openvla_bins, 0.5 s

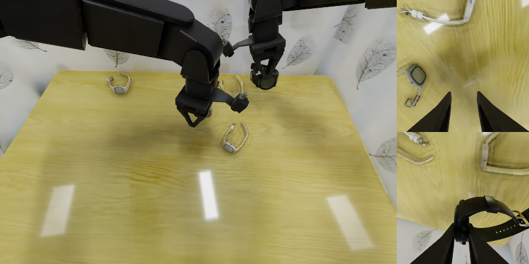R 181 -157 471, 28 71 64, 7 -68 73, 17. L -8 -34 443, -9 61 79, -35 72 -60, 34. Base. Camera 443, -1 -51 -86

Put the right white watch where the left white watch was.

128 131 131 127 130 128 0 202 160 108 126 147 157 88 128 128 128
